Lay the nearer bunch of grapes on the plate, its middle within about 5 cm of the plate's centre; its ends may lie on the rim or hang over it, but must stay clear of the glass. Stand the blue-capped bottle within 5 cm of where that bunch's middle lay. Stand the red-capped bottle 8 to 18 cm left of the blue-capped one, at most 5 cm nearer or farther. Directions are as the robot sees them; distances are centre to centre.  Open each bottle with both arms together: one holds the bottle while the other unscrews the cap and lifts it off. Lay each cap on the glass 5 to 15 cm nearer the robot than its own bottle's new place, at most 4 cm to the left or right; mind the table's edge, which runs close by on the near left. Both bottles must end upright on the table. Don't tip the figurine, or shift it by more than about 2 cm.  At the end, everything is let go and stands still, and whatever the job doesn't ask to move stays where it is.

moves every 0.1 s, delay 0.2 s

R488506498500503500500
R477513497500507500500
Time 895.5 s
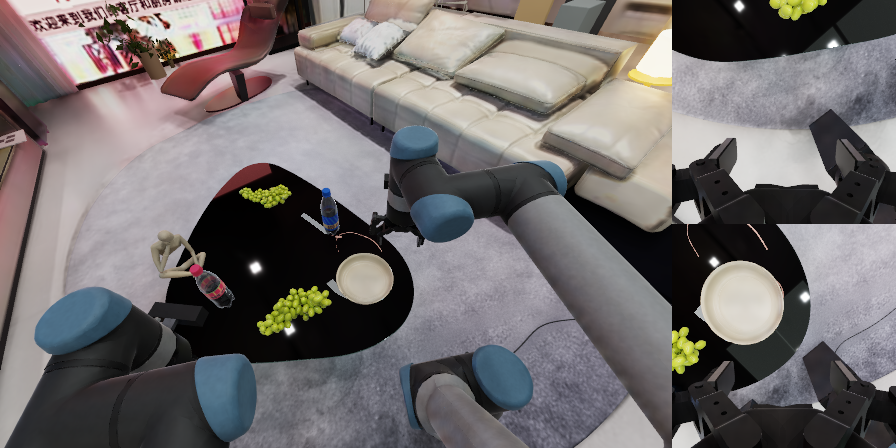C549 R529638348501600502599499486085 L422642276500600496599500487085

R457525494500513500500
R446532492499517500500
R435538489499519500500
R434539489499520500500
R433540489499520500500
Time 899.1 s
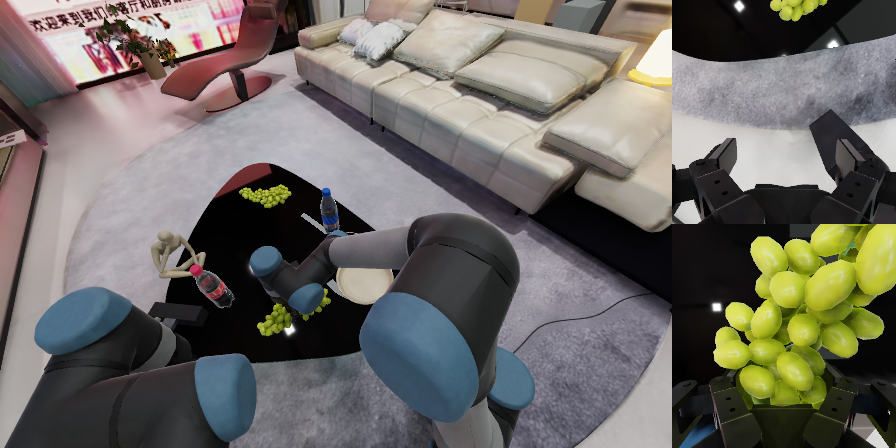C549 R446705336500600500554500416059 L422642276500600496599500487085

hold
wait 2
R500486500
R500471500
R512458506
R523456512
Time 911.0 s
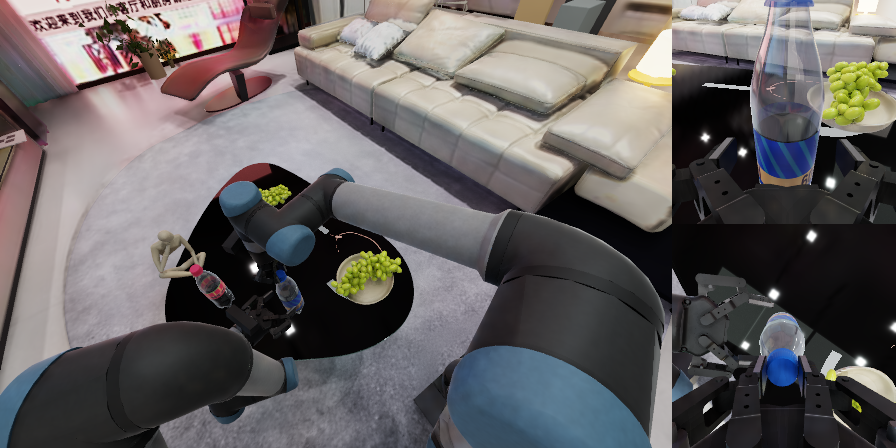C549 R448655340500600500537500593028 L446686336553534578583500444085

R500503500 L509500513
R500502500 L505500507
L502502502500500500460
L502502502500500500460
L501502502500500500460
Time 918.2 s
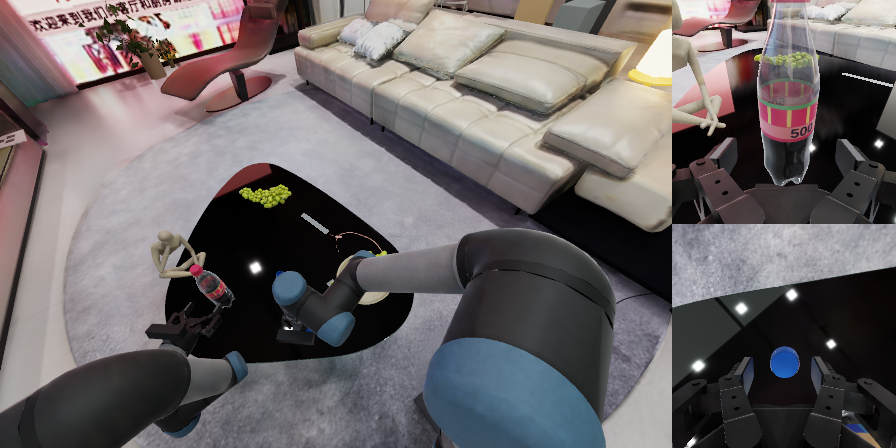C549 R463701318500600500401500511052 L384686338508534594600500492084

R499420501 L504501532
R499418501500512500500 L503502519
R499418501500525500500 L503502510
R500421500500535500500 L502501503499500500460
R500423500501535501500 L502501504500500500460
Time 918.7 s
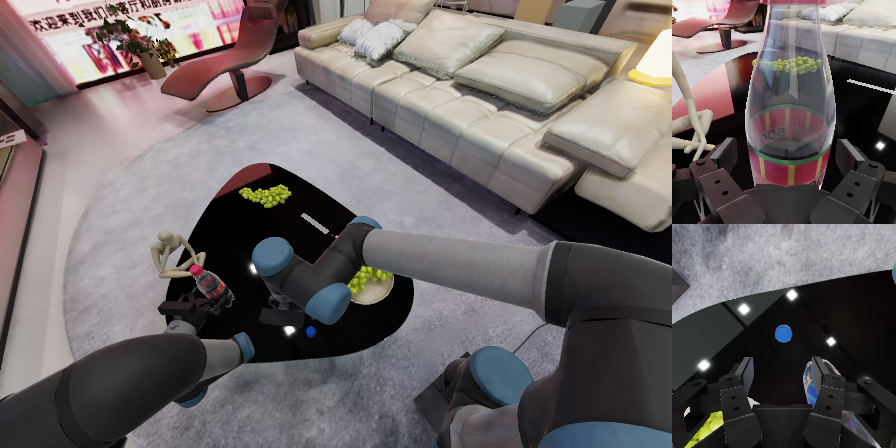C549 R462670318501600500402501518052 L384686350508534594600500492084

R500438500501529501500 L502501503500500500460
R499452501501522501500 L502500502500501500460
R500476500500511500500 L502499500499501500460
R500488500500505500500 L502498500500501500460
R501497499 L501493500500500500460
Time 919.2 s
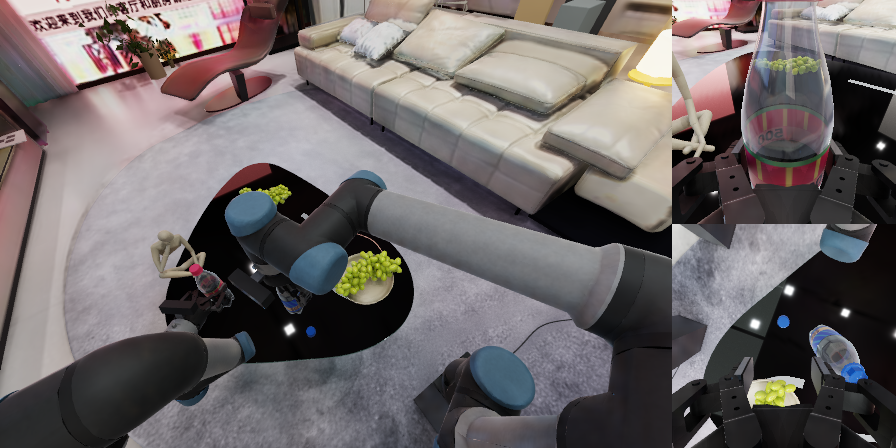C549 R462642318500600500419500559052 L385686351508534594600500492059

R500497500 L501489501
R500498500 L501484500
R500498500 L502483500
L502487500
L501493500
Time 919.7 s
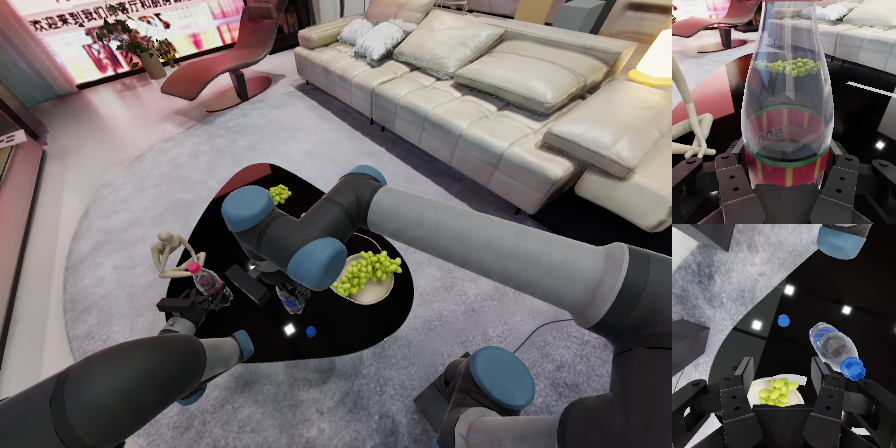C549 R462641318500600500421500561052 L385683351508535594600500492059

L501497500
L501498500
L502497501
L501497501
L501498500
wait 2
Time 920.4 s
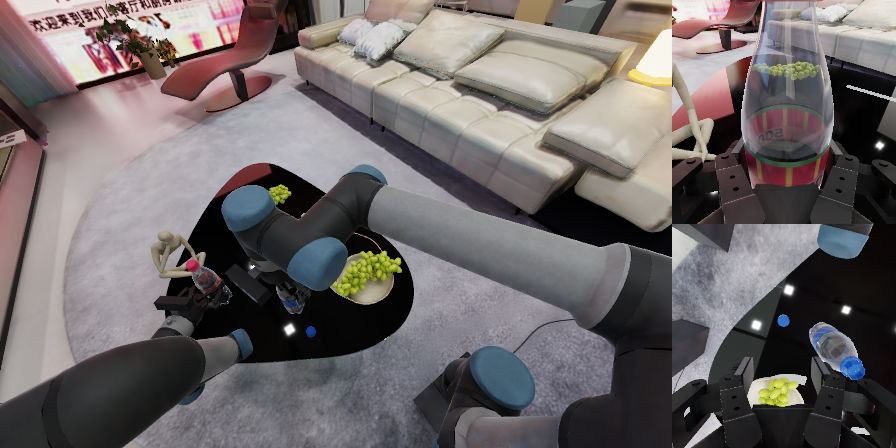C549 R462641318500600500421500561052 L385681351508534594600500492059

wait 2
R491500503500507500500 L510499495500502500490
R482501505500515500500 L520499491500504500490
R467502510500528500500 L537500483500508500490
R458504512500535500500 L545500479500509500490
R450504514500541500500 L553500474500511500490
R448505514500542500500 L554499474500511500490
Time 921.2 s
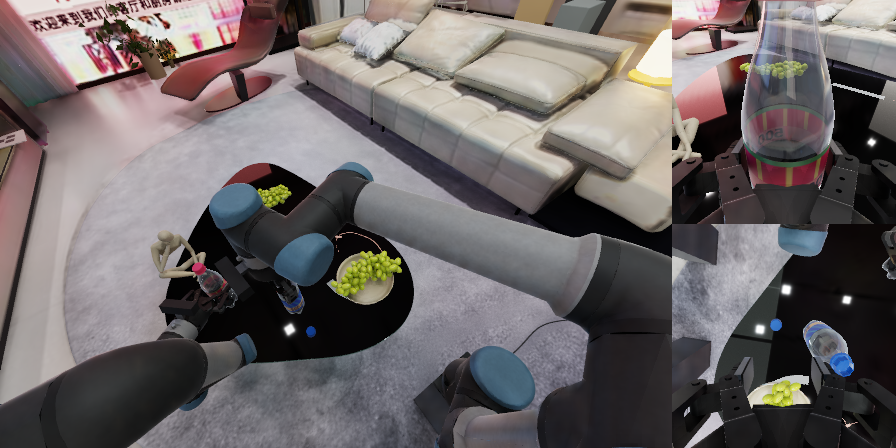C549 R455640320500600500437500577052 L393681347513535593599500486059

R447507515500543500505 L553500475500511500490
R447509515500543500505 L550500476500510500490
R451513514499542499506 L536507483500507500490
R455515512499540499500 L524512489500505500490
R466516509499531499500 L510516496
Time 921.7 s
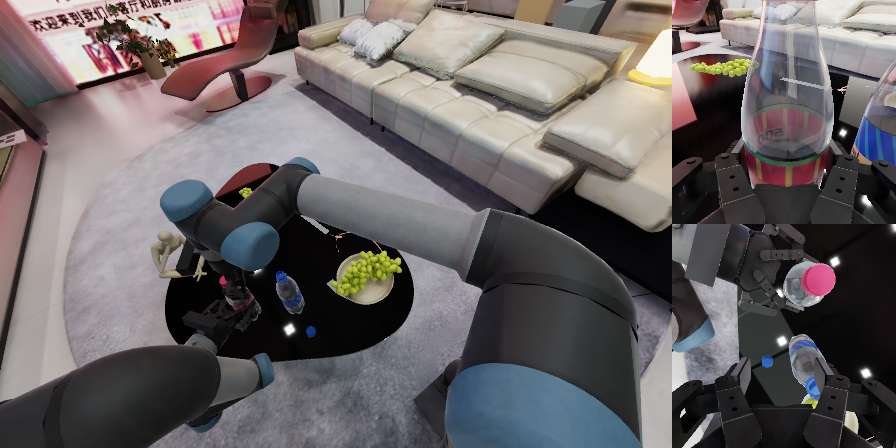C549 R430643328499600500505500600057 L418681335529535589595500469059

R474514506500524500500 L505515498
R487509503500512500500 L501510499
R494505501500505500500 L501506500
R499503500 L500503500
R499503499 L500503500
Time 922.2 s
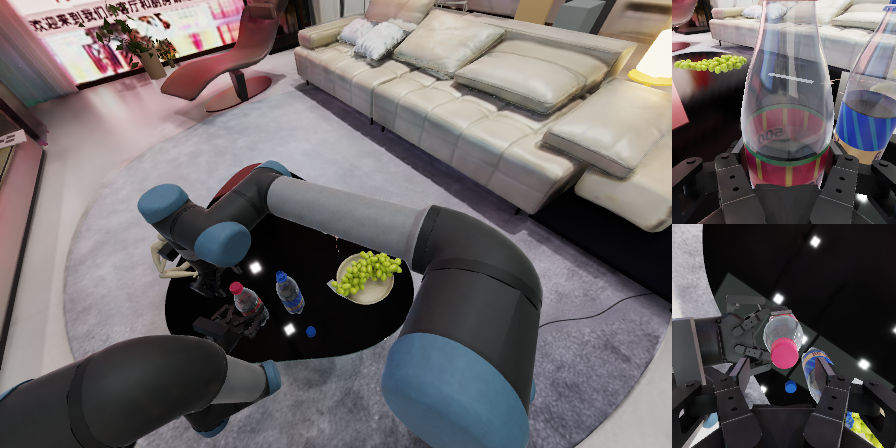C549 R419647331500600500538500592058 L420685334531534589594500467059

R499503500 L500502500
R499503500 L500502500
R500503500
hold
hold
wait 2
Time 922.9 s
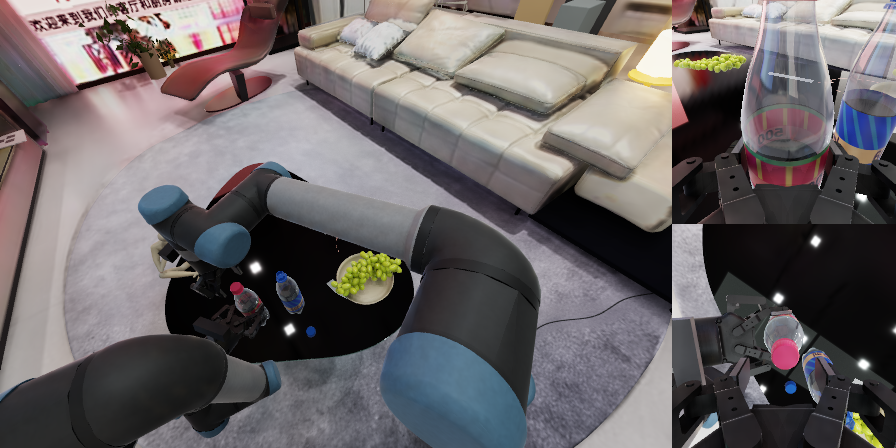C549 R419647330500600500538500593058 L420686334531535589594500467059

R500508501
R500516503
R501520503
R501519502
R501514501
R500510501
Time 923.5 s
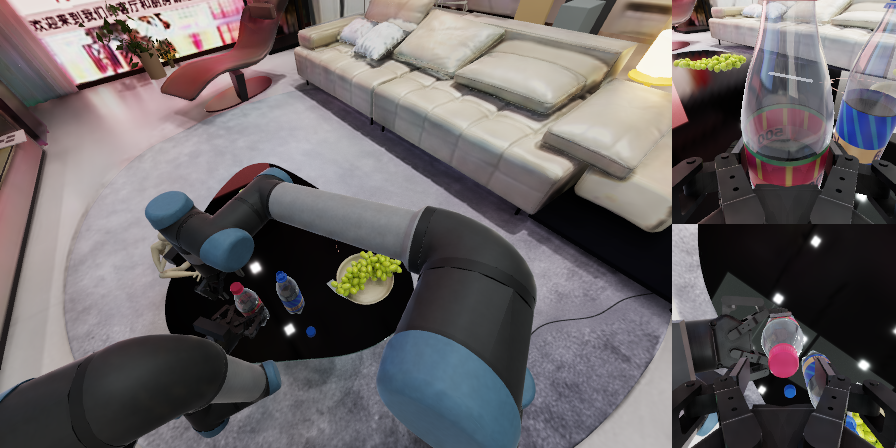C549 R419652331500600500537500593058 L420686334531535589594500467059

R501506500
R501505500
R501503500500500500460
R500500501500500500460
R501500500500500500460
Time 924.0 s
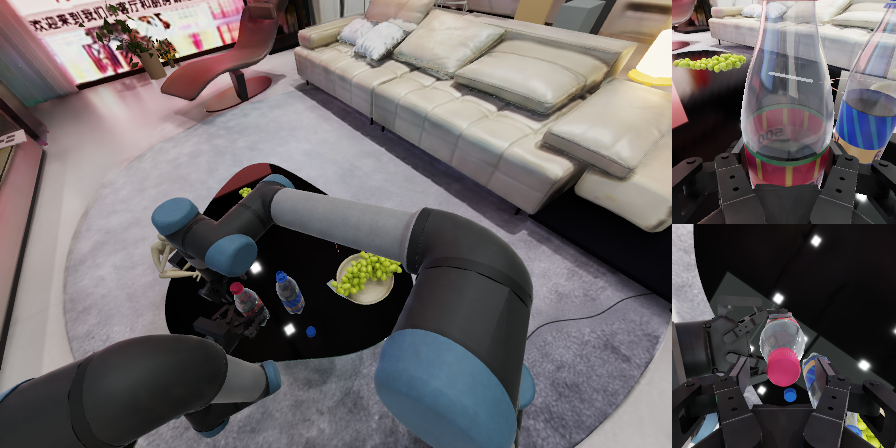C549 R419656331500600500537500593058 L420686334531535588594500467059

R501499500500500500460
R501500500500500500472
R501500500500500499472
R501500500500500499472
R500500500500493500490
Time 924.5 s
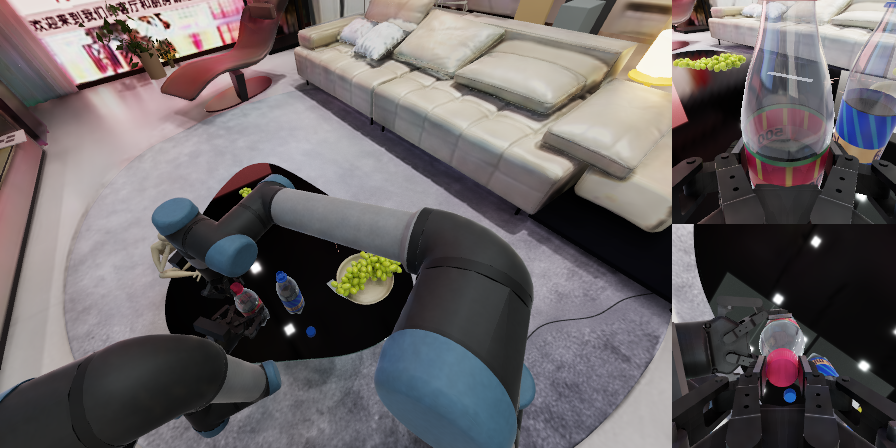C549 R419656331500600500537500593028 L420686334531535588594500467059

R500500500500486500490
R500499500500472500490
R501499500500465500490
R500499500500455500490
R500499500500451500490
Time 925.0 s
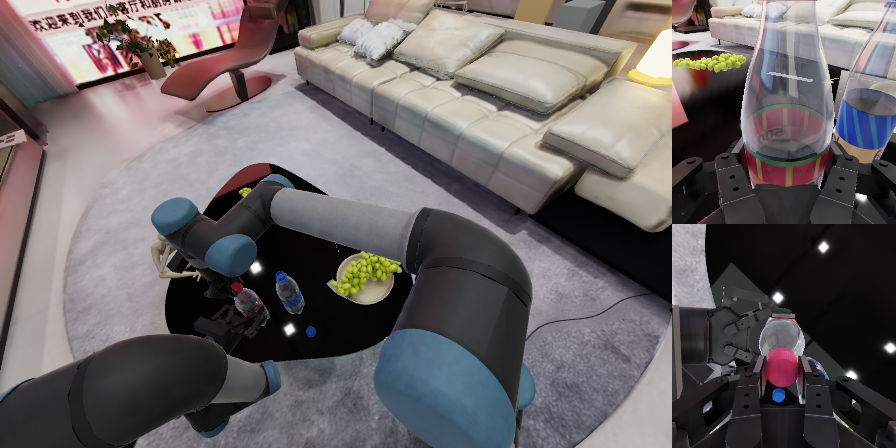C549 R419656331500600500509500600028 L420686334531535588594500467059

R501498500500447500490
R501498500500447500490
R500496500500449500490
R500494500500452500490
R500494500500456500490
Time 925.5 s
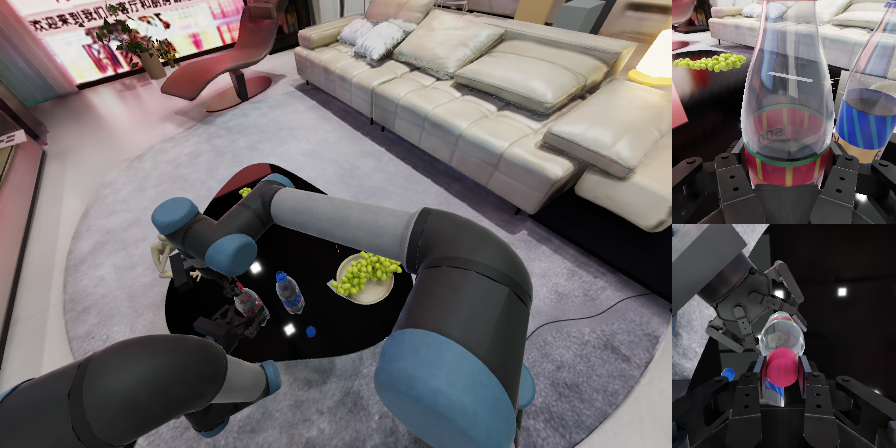C549 R419655331500600500435500576028 L420686334531535588594500467059

R500494500500458500490
R500492501500464500490
R500491501501469500490
R500489500501479500490
R500487500501484500490
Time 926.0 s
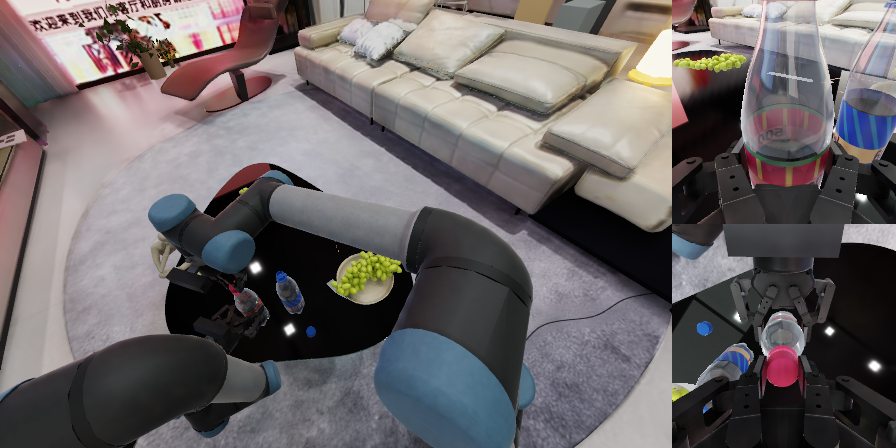C549 R419653331501600499403501524028 L420686334531535589594500467059

R500486500500493501490
R500487501500497501490
R500491500
R500494500
R500497500
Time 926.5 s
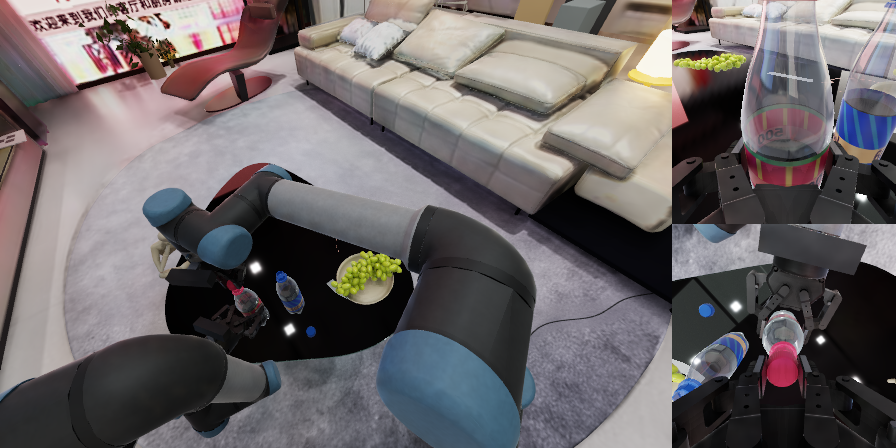C549 R419650331501600500401501511028 L420686334531535589594500467059

R500497500
R500497500
R500497500
R500497500
hold
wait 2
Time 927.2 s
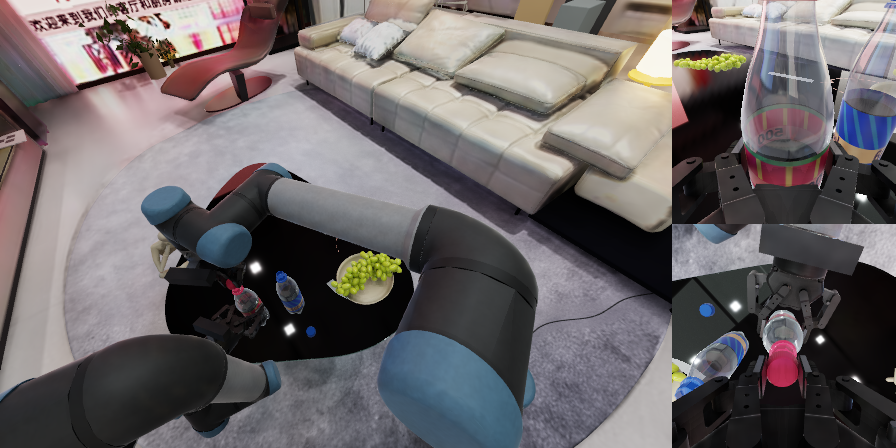C549 R420648331500600500401500511028 L420686334531535589594500467059

hold
R507500491 L500500498500500500526
R515500481 L500500497500500500526
R527506465 L495500484501500500526
R534511456 L490500473501500500520
R532530459 L476500457500500500508
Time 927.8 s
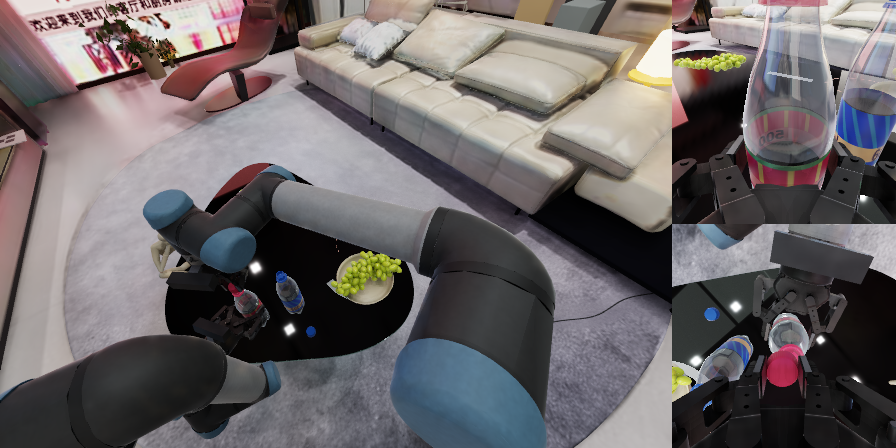C549 R423649327500600500401500511028 L420686333531535589594499467071

R525545468 L466500451
R513563483 L448496459
R507569491 L438494472
R501574498 L443494486
R501576499 L456496489
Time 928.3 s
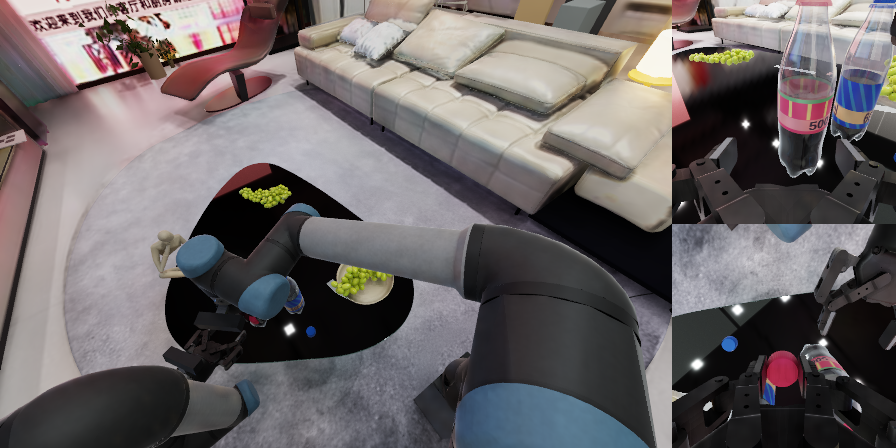C549 R434669313500600500401500511028 L403685315531535588594499467084

R500574499 L478498495
R501570499 L491499498
R501556499
R502544499
R502531499
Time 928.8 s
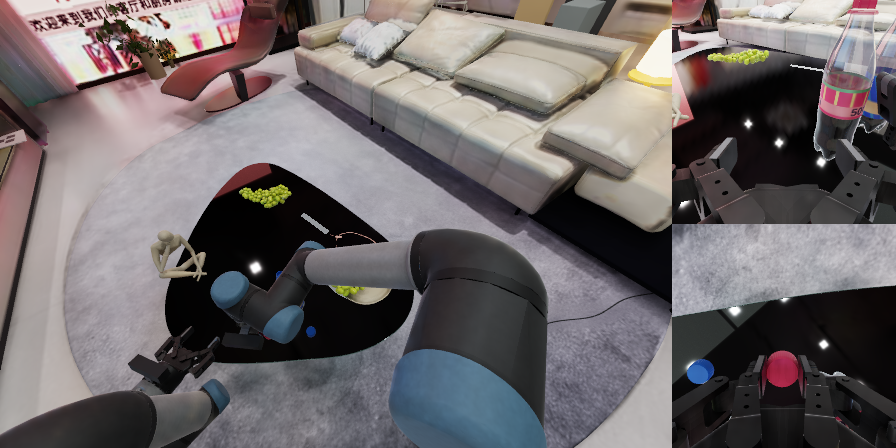C549 R434699313499600500401499511028 L392683312531534589594499467084

R502527499
R501517499
R501511499
R502507499500499499525
R502507499500499499525
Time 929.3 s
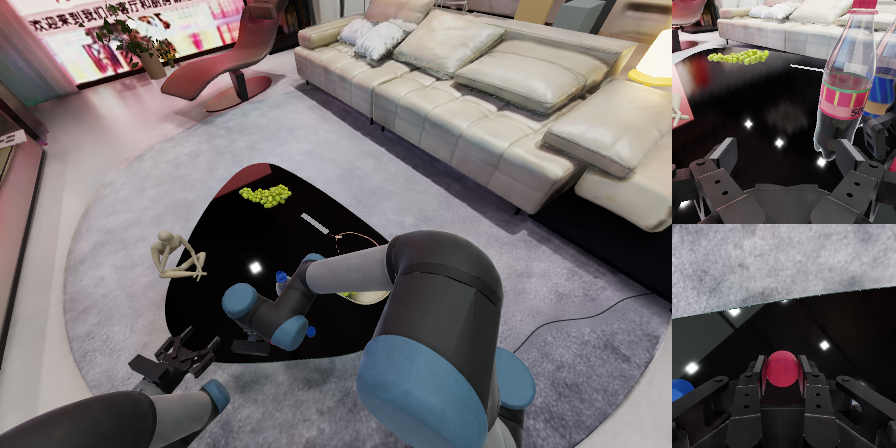C549 R434708313499600500401499511028 L392683312531534589594500467084

R502506499500500499525
R501505498499500499517
R501504498
R501504498
R501504499
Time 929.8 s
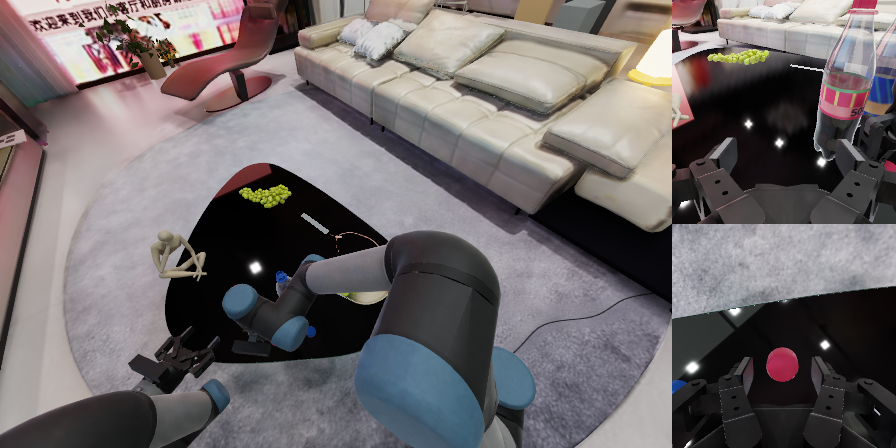C549 R434709313500600500401500511052 L392683312531534589594500467084

R501503499
hold
hold
hold
hold
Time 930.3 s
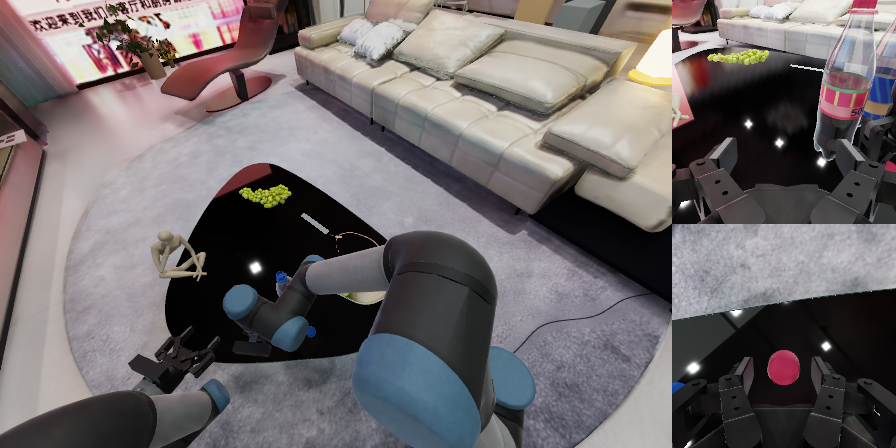C549 R434710313500600500401500511052 L392684312531534589594500467084

R500488500
R500475500
R500452500
R500439500
R505427499
R511426497
R526430494501500501507
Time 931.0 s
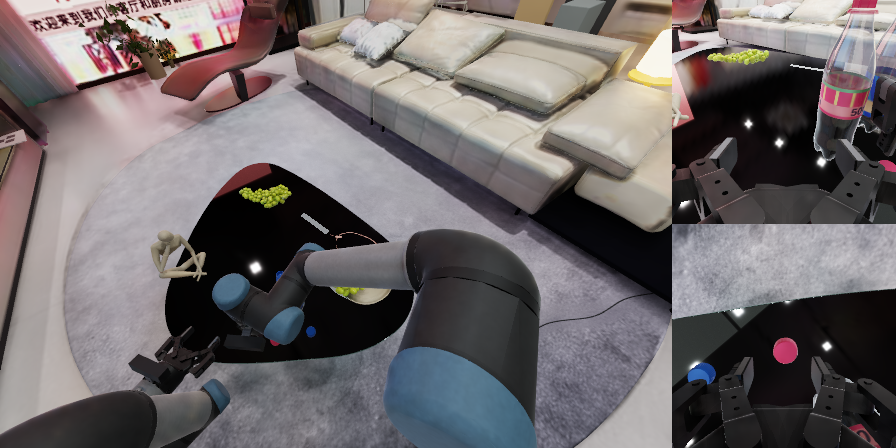C549 R435691312501600499401501510052 L392684312531534589594500467084

R537436491501500501507
R550445493501500501516
R556451497500500501510
R559454510500501501516
R557455520500501501508
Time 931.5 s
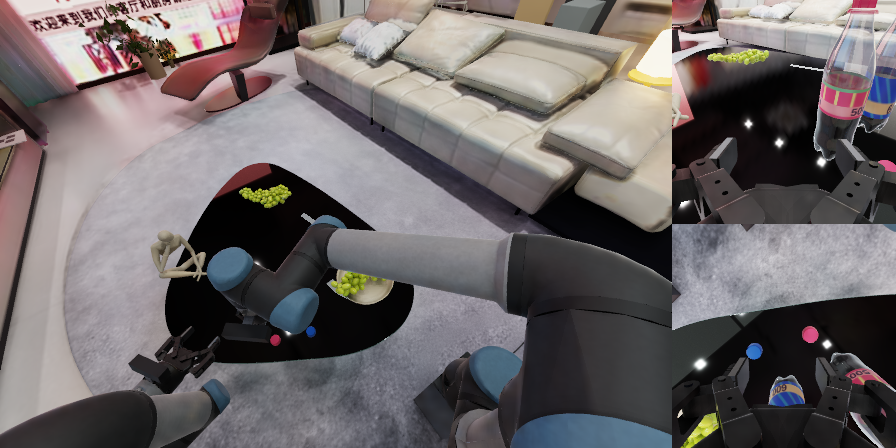C549 R450666309501600500401501510064 L392684312531534589594500467084

R551457530501501500512
R547461532500500500506
R536469528500500500509
R527476523
R513486512
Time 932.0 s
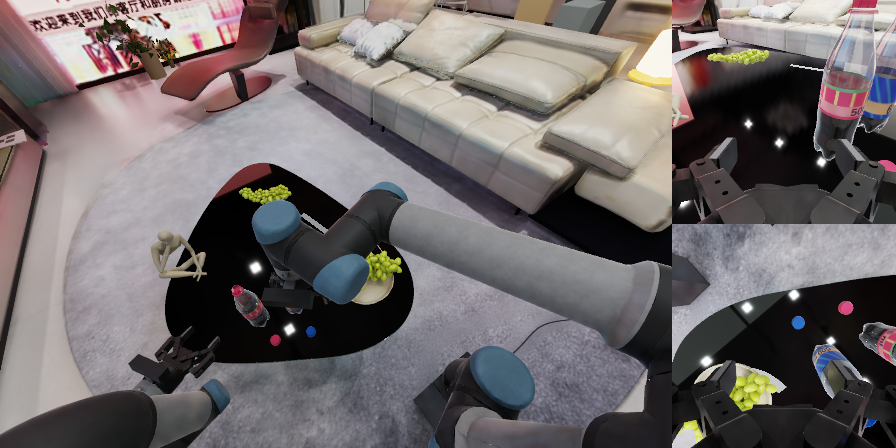C549 R473648319501600499401501511082 L392684312531534589594500467084

R506492506
R501497501
R501497501
R501497501
hold
hold
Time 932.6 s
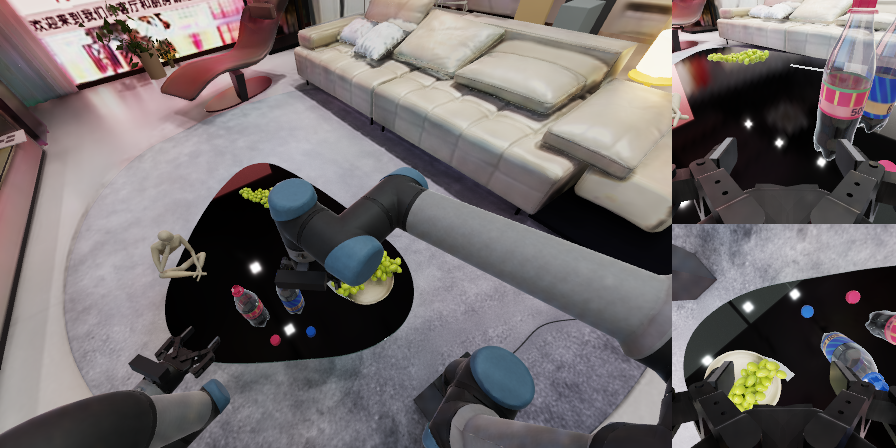C549 R478643324500600499401500511085 L392684312531534589594500467084

hold
hold
hold
hold
hold
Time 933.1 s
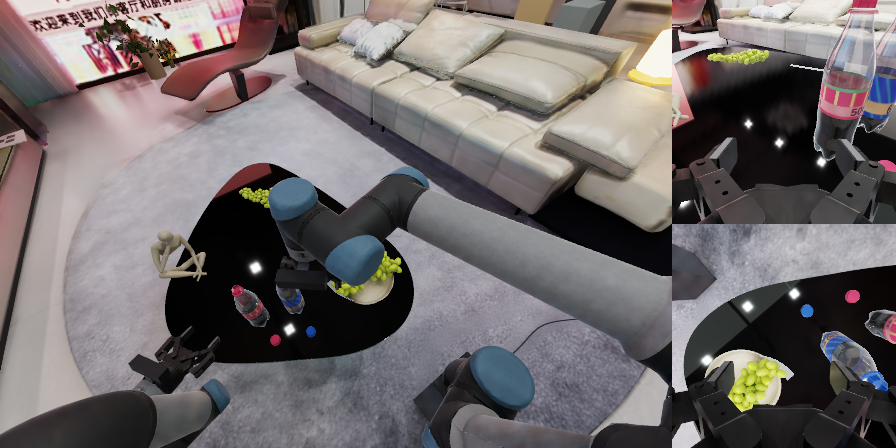C549 R478643324500600500401500511085 L392684312531534589594500467084

hold
hold
hold
hold
hold
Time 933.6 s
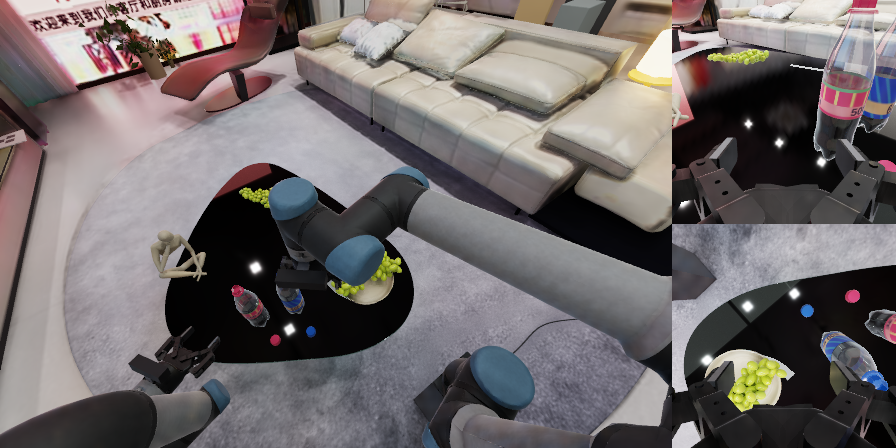C549 R478643324500600500401500511085 L392684312531534589594500467084

hold
hold
hold
hold
hold
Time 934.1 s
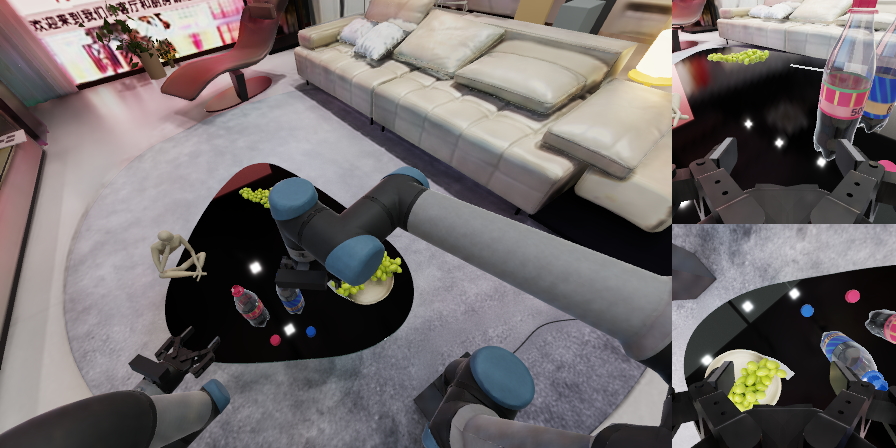C549 R478643324500600500401500511085 L392684312531534589594500467084

done
